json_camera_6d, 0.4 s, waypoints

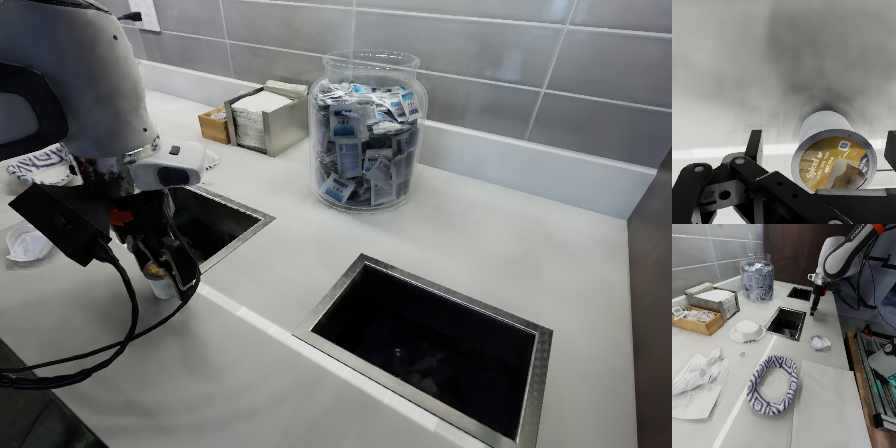R -239 84 505, -2 80 60, -81 -36 46, 87. Camera 389, 1 -80 -60
{"arm": {"position": [-0.239, 0.084, 0.505], "rotation": [-0.581, 0.478, -0.659, -0.814, -0.356, 0.459], "gripper": 0.087}}

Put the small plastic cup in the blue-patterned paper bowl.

{"arm": {"position": [-0.240, 0.082, 0.504], "rotation": [-0.580, 0.480, -0.658, -0.814, -0.356, 0.459], "gripper": 0.087}}
